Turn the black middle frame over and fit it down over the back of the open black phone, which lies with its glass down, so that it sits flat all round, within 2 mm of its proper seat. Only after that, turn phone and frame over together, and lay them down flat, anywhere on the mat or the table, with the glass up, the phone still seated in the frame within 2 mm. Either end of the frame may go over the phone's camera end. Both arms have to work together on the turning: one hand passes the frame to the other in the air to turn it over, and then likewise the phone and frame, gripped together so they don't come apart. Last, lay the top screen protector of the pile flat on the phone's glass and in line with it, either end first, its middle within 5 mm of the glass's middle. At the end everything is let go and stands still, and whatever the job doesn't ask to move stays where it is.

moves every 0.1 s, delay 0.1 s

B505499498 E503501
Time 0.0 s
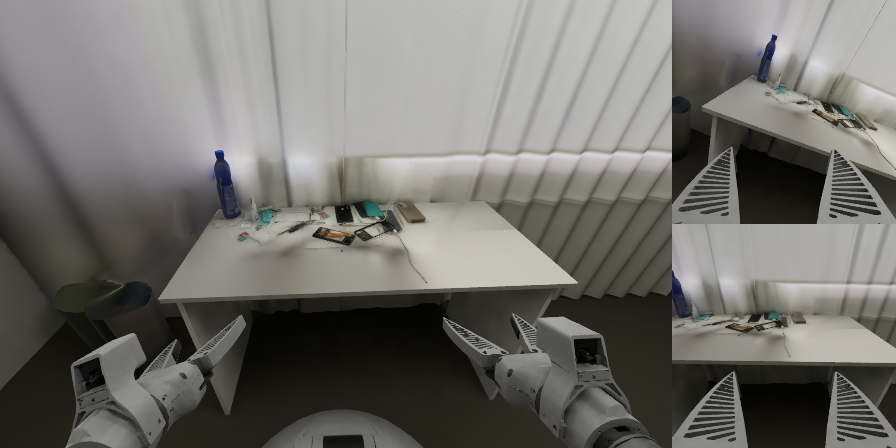C531 R568604336495538593600499506119e554562174 L443607332500539592593466514119e460561171 E500533

B510499499
B515498499
B519497500
B521496500
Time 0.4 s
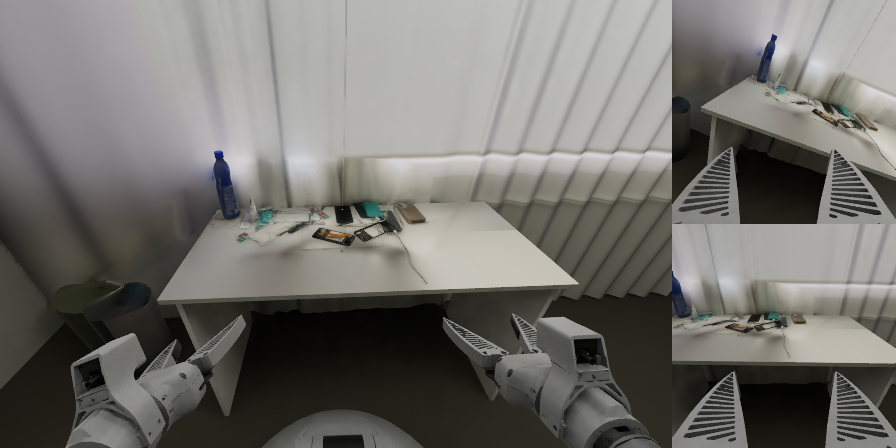C532 R566608339495538593600499505119e552565176 L441610335500539592593466514119e458564173 E500533

B521496500
B521496499
B521496499
B521496500
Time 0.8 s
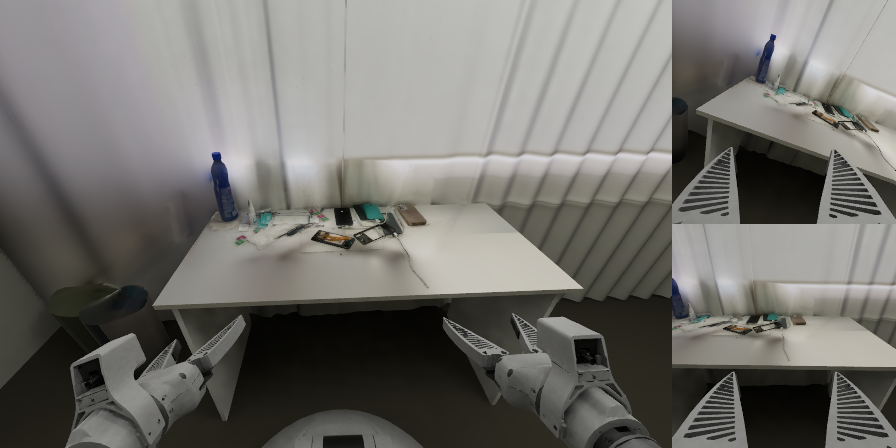C532 R569608336497538593600499503119e552565174 L443611334502539592593466512119e457564173 E500533

B522496500
B522496500
B522496499
B522496500
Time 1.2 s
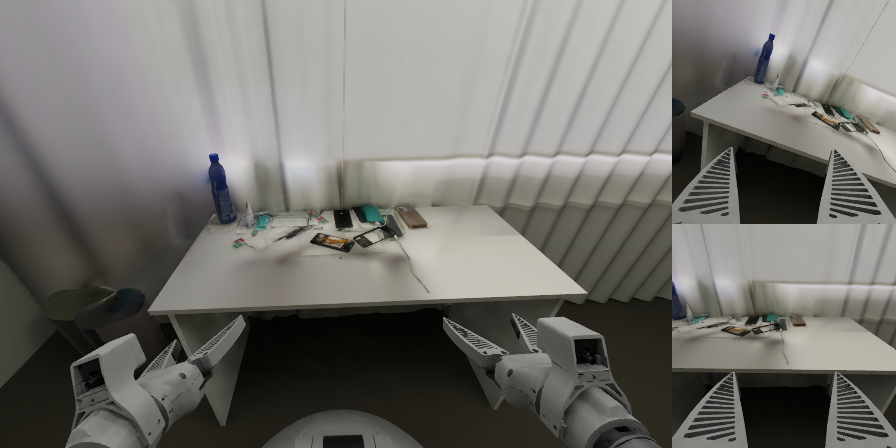C530 R567605337497538593600499504119e549563175 L441608335502539592593466512119e455562173 E500533

B522496500
B521496500
B521496500
B521496500
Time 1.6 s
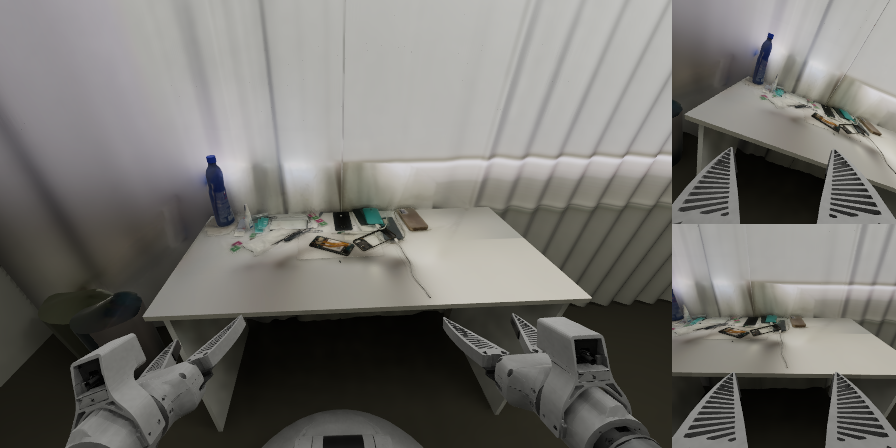C531 R568607336495538593600499506119e555564174 L442609331500539592593466515119e461563169 E500533

B521496500
B522496500
B522495500
B522495500
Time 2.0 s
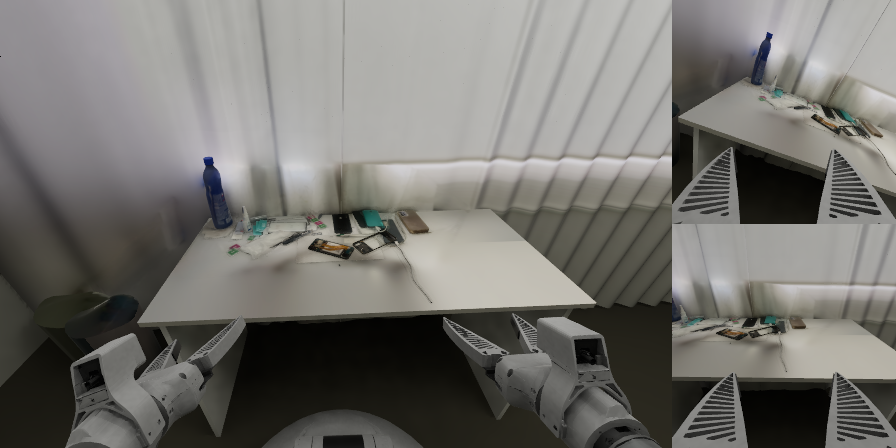C532 R564610336495538593600499506119e550568173 L439613331500539592593466514119e456567169 E500533

B522495500
B522496500
B522496500
B521496500
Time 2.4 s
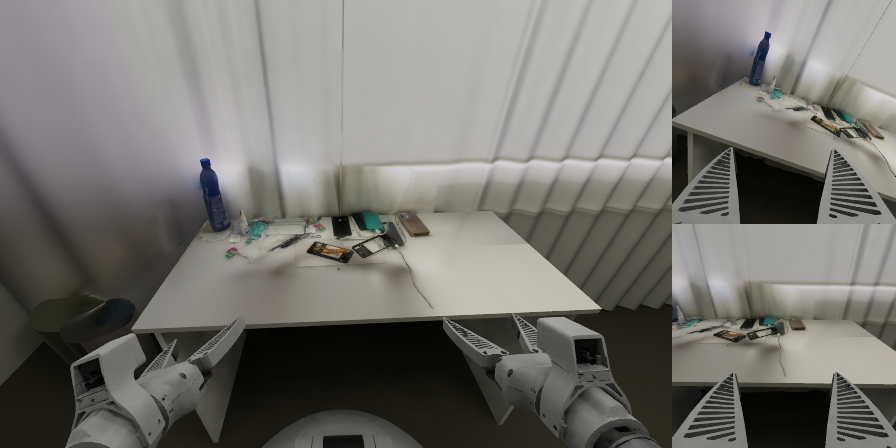C532 R566608338495538593600499505119e552565175 L440611334500539592593466514119e458564172 E500533

B521496500
B521496500
B521496500
B522496500
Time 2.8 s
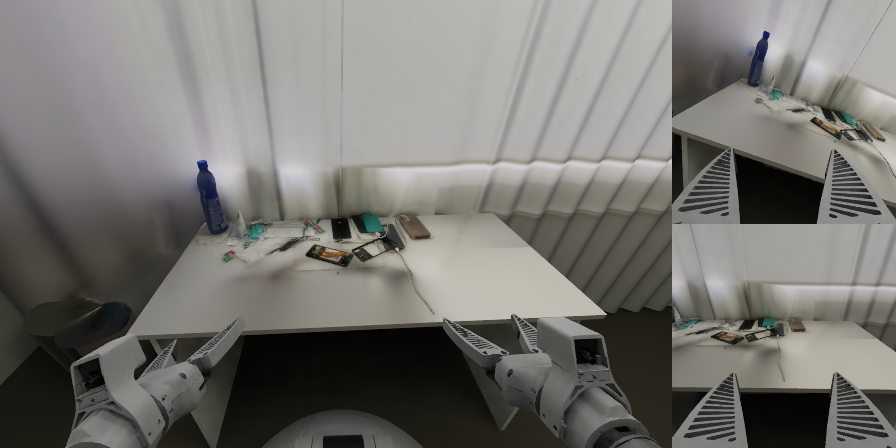C531 R568606336495538593600499506119e554564173 L442609331500539592593466514119e460563170 E500533

B522496500
B522496500
B522496500
B521496500
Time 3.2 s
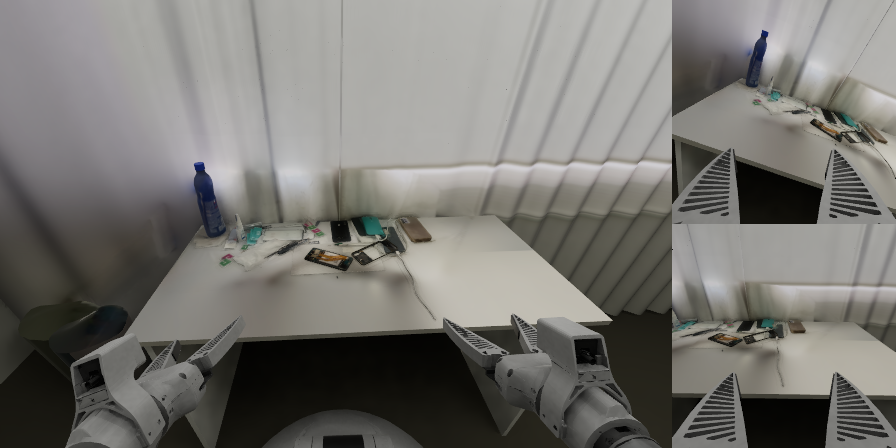C531 R568608335496538593600499505119e552565173 L442610332501539592593466513119e458564170 E500533

B521496500
B521496500
B521495499
B522495500
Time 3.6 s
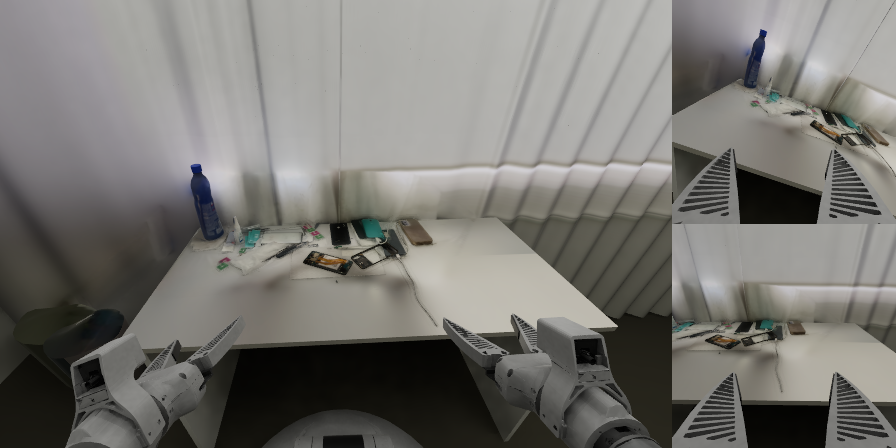C531 R568606339495538593600499506119e555563177 L443609335500539592593466514119e461562173 E500533

B522495500
B522496500
B522496500
B522496500
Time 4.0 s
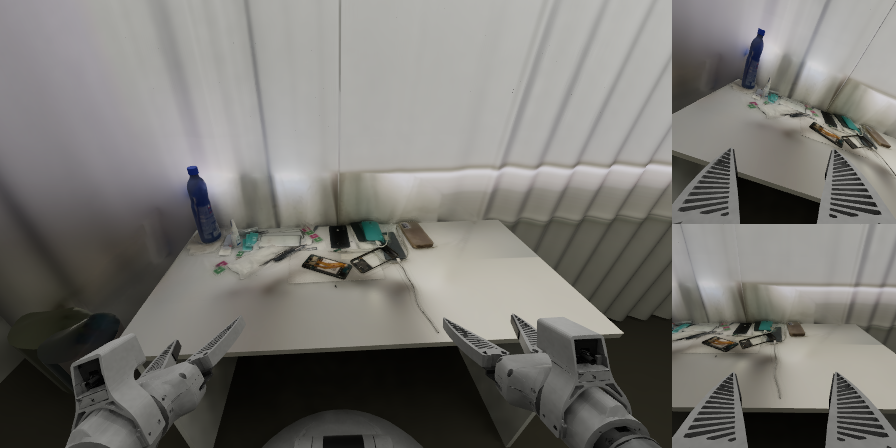C531 R567605337495538593600499506119e554562174 L442608331500539592593466514119e460561170 E500533

B521496500
B521496500
B521496500
B521496499
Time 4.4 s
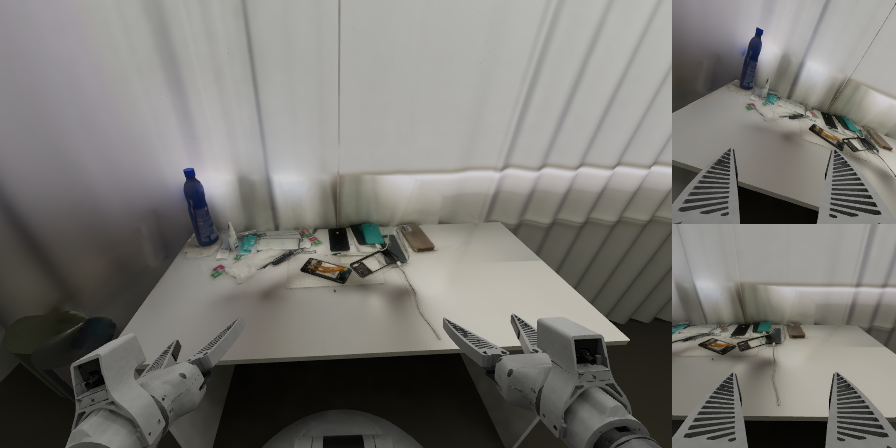C531 R564605333496538593600499505119e549562171 L439608329501539592593466513119e455561168 E500533

B522496500
B522496500
B522496500
B522496500
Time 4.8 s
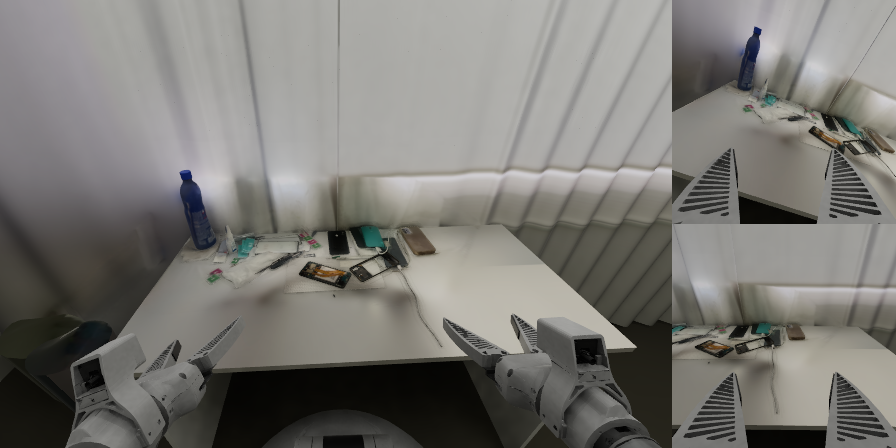C531 R564607333496538593600499505119e549564171 L438610330501539592593466513119e455563168 E500533

B521496500
B521496500
B521496500
B521495500
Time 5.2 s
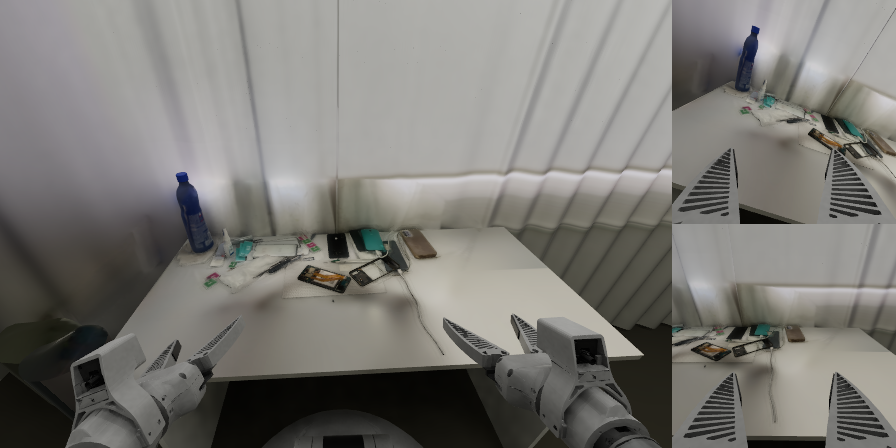C531 R566606338495538593600499506119e552564175 L440609333500539592593466514119e458563171 E500533

B522495500
B522495500
B522496500
B522496500
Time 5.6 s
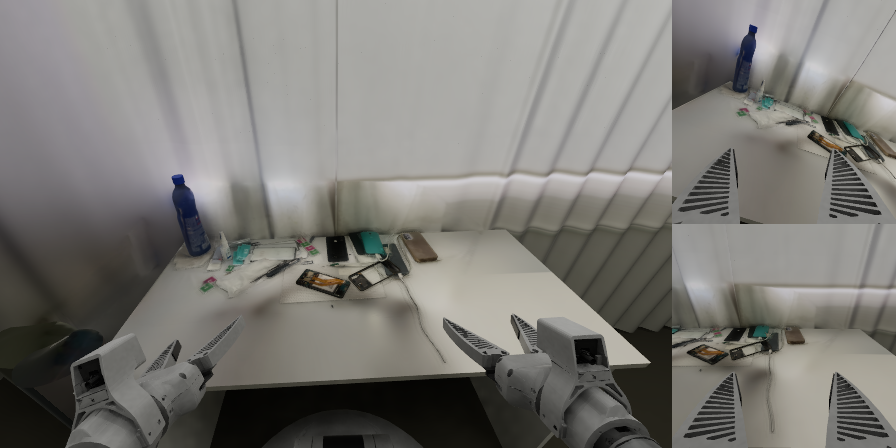C531 R566603340494538592600499507119e554561177 L441606333499539592593466515119e460560172 E500533

B522496500
B521496499
B521496500
B521496500
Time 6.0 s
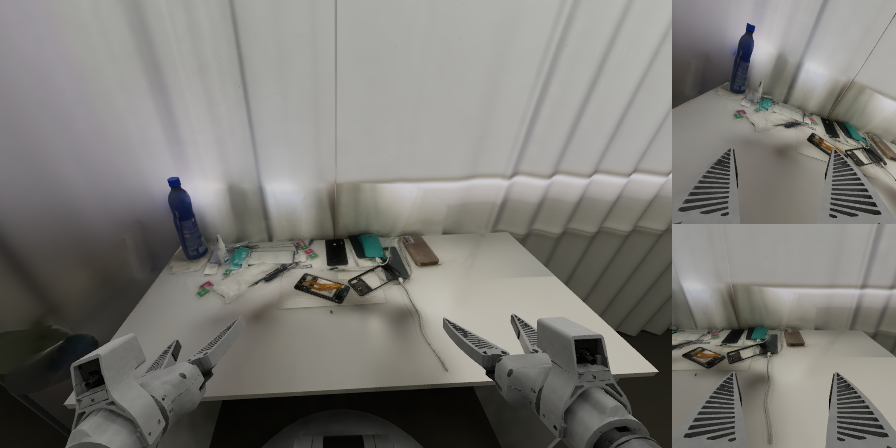C531 R568607338494538592600499507119e556565175 L442610332499539592593466515119e462564170 E500533

B521496500
B522496500
B522496500
B522496500
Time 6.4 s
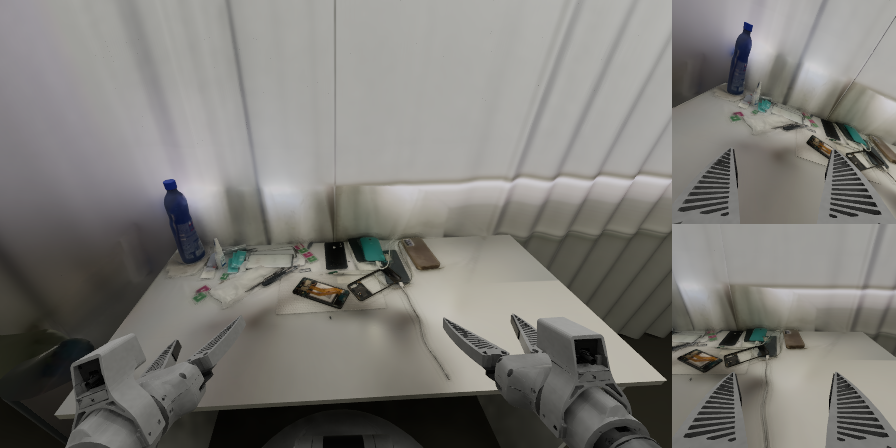C531 R570605341496538593600499505119e555562178 L444607337501539592593466514119e461561175 E500533

B522496500
B522496500
B521496500
B521495500
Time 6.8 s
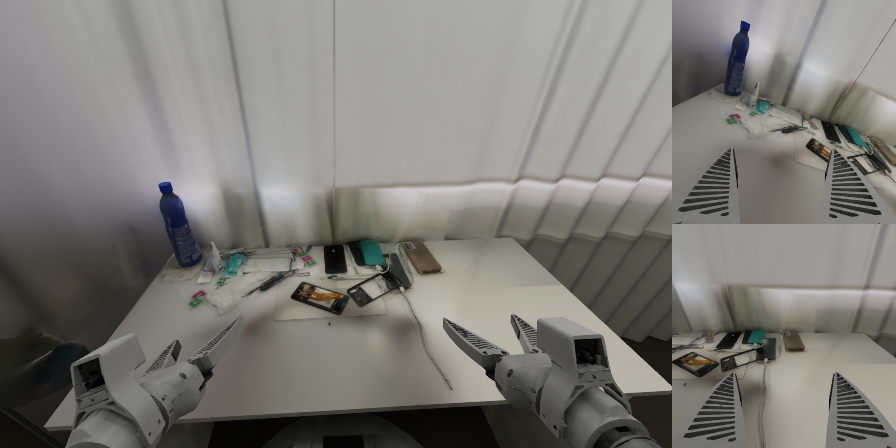C531 R567608336495538593600499506119e553565174 L441611332500539592593466514119e459564170 E500533

B521495500
B521495500
B522496500
B522496499
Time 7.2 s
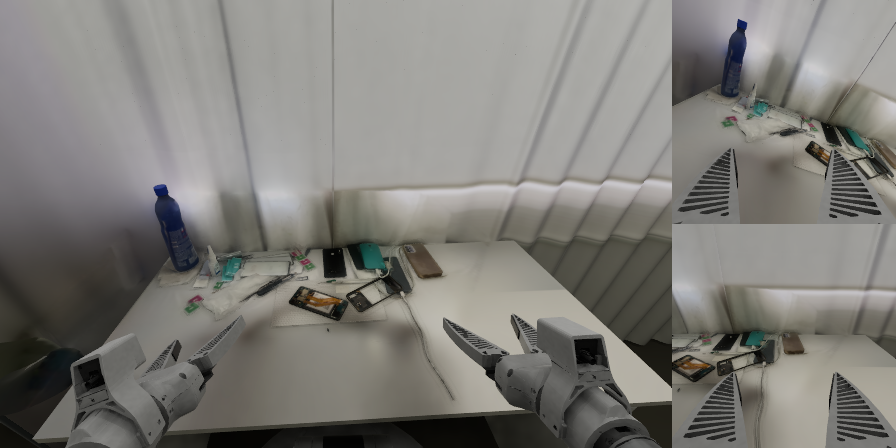C531 R567607337495538593600499506119e554564175 L442610332500539592593466515119e460563170 E500533

B522496500
B517497500
B512497500
B507498500
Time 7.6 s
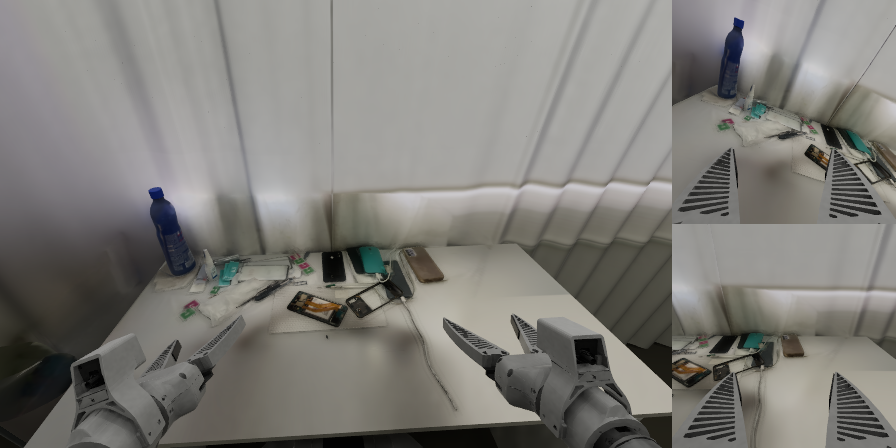C532 R570604336496538593600499505119e555562174 L444607333501539592593466513119e461561171 E500533

hold
hold
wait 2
R497502503499497498500 L501502504499503502500
R495504506497494496500 L503503507498507504500
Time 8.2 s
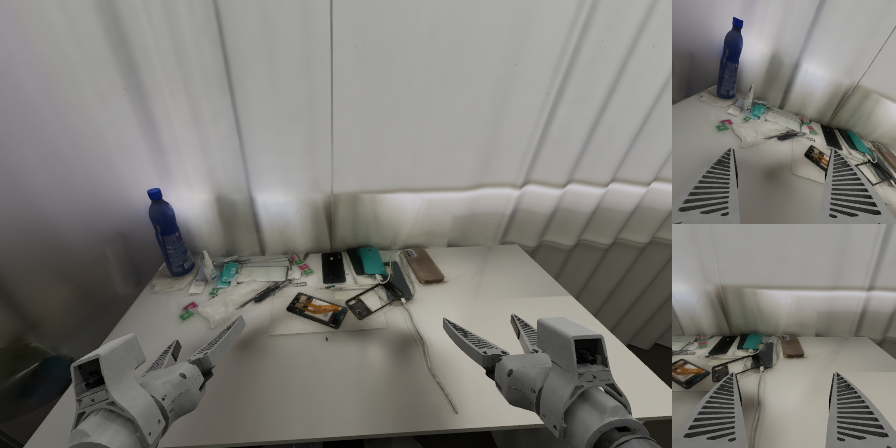C532 R570605336495538592600498506119e556563174 L444608332501539592593467513119e459562171 E500533

R490505511496490493500 L507503513497512508500e454525514
R487505515495487490500 L510503516497515510500e442531522
R486505517495486489500 L511503518497518512500
R486504517495486489500 L511503519497518511500
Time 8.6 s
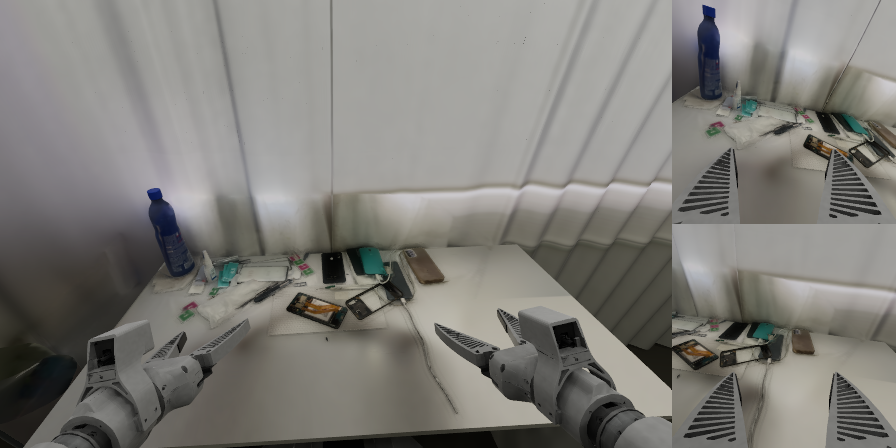C532 R566608339487545588597489520119e566573181 L446610336511544589597477499119e444571177 E500533

R486504517495485489500 L510503519497517511495
R487504518495485489500 L509504518496517511495
R487504518496486489494 L508505518496517512500
R488505517496486489494 L507504519497517512500e441502553
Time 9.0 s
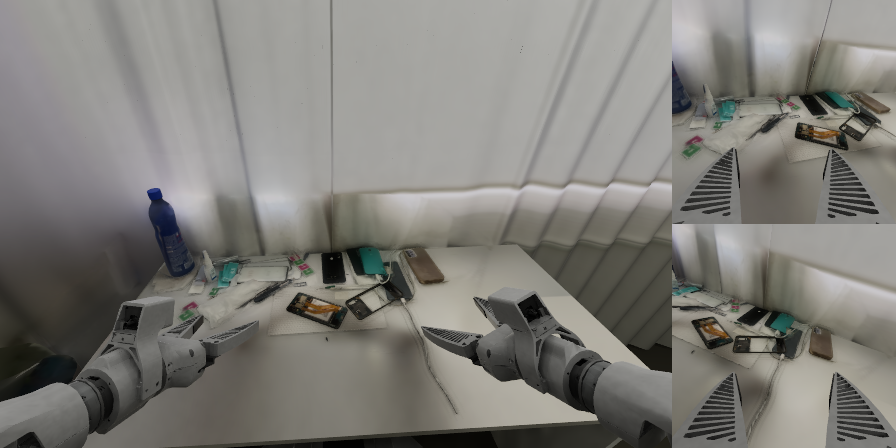C532 R560611344477554581589478540117e584586198 L450612342525552582597491477114e424580192 E500533

R487506517495485489495 L506504518496517512500e441492553
R488505517494486489500 L503506518496516512500
R489504518495486489500 L503505519497516513495
R490504518496486489500e544488564 L505505518496517512495
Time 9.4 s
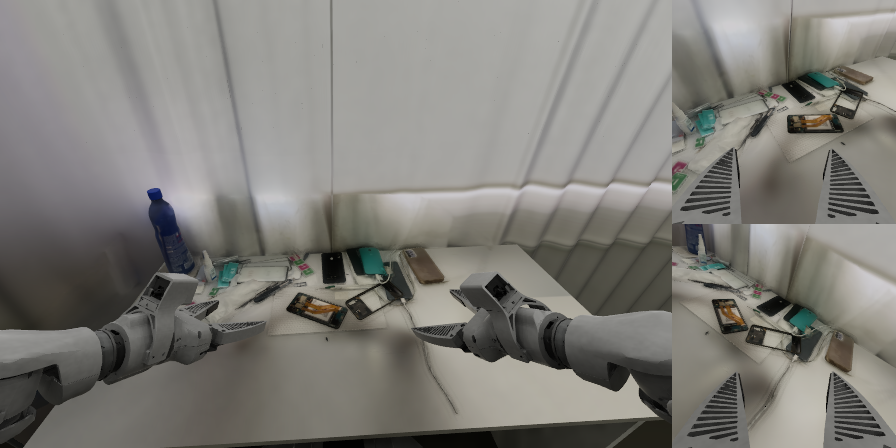C532 R554614349470564571575470559111e602590221 L453615348534561572589503455113e403578212 E500533

R490505518495486489500 L504504517496517512495e457462555
R493504519495486488500 L501504518497516513500e462455554
R494502521496487488494 L500504520497516513500
R495501521497487488494 L501502520497516512500
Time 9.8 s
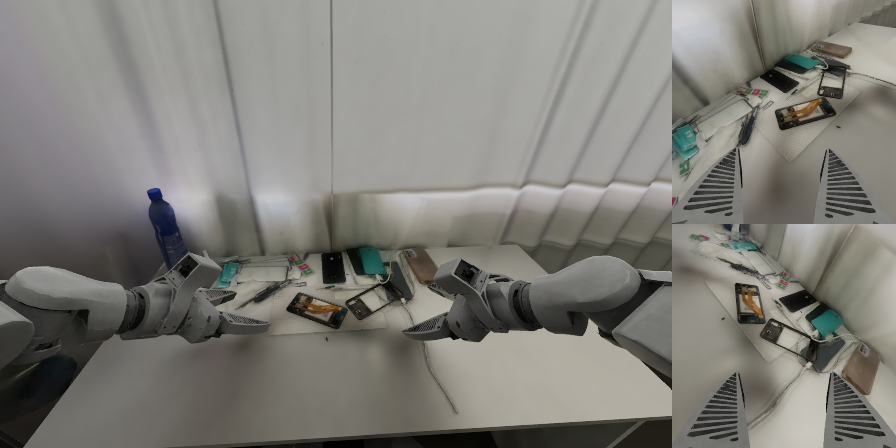C532 R547618354466574558556467576110e616583245 L456618354540571558575511435107e387564233 E500533

R495499522497487488500 L500500522498516513500
R495498523497487488500 L500499522498516513500e489445553
R496494527498487489500 L498496524498515512495e496448553
R495491529498487490500 L496493528499515512495
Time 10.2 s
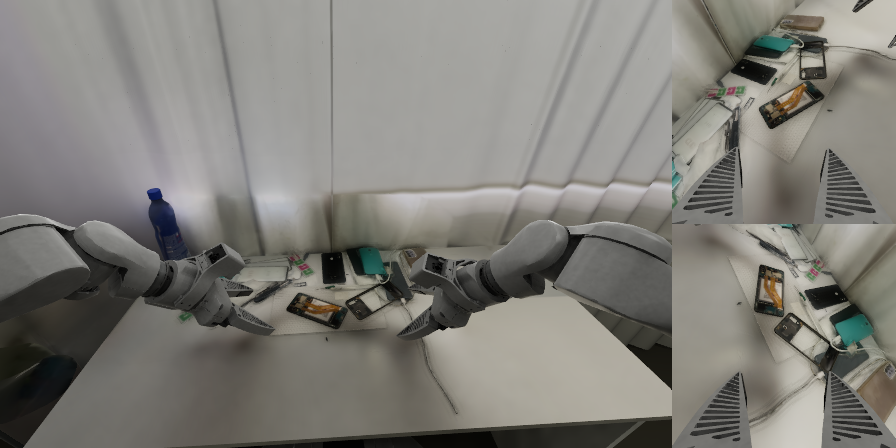C531 R542624357468584543534468588105e622572266 L460623357541581542555515418106e382547254 E500533

R495489532499487489495 L496487533501515512500
R493487533500487490495 L499483536502515512500
R490487532500487491500 L504482535501516510500
R488491528498487491500 L508485531500516509500
